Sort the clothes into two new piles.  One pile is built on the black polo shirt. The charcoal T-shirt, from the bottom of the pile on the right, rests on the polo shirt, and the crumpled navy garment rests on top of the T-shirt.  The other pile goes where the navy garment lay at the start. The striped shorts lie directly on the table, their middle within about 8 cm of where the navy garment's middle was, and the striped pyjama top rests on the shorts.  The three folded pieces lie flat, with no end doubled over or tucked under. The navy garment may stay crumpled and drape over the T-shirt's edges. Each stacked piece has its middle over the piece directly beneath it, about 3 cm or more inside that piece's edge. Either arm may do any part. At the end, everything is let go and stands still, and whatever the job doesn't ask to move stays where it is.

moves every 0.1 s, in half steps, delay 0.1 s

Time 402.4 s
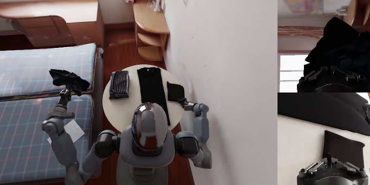C561 R589811402462570560501435576010e604771268 L383704384506505600502600495009e407756241

R502504501500500500491
hold
hold
hold
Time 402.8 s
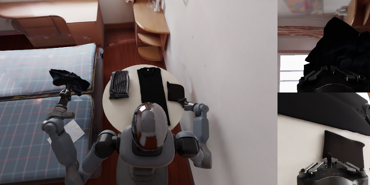C561 R589811402462570560501435576010e604771268 L383704384506505600502600495009e407756241

R501472507511500500491
R501442513524502499491
R499436514524500499491
R495436513524500499491
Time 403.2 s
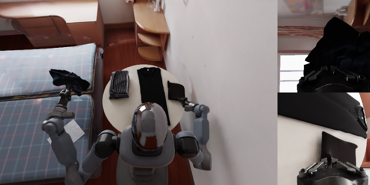C561 R590805404463564567501428569010e603771265 L383704384506505600502600495009e407756241

R497426518529500498491
R496436516526500500491
R495434517526500500491
R494428521528498500491
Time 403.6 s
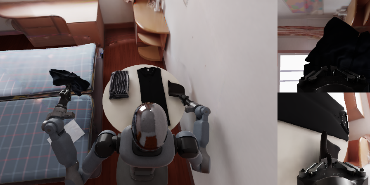C561 R590792408464552578501417556010e600772262 L383704384506505600502600495009e407756241

R494430519526498500491
R493434523524500499491
R489430528526500500491
R486424529526500500491e501502509
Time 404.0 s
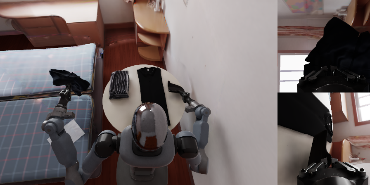C561 R589780412464537585500408540010e598773261 L383704384506505600502600495009e407756241

R486426531526500500491e506500513
R482428534524498499491
R481428536523498501491
R489452523515498500491
